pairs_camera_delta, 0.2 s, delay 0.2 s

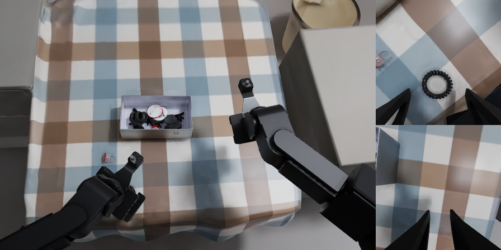R 135 10 890, -15 10 98, 97 -20 16, 28. L -153 161 867, 13 13 98, 81 56 -18, 75. Camera 916, 7 -39 -92

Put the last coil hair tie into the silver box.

R: position x=+0 y=+0 z=+0 grip=+1 | L: position x=-6 y=+10 z=+27 rotation rx=+0.1 ry=-0.2 rz=-0.1 grip=+1
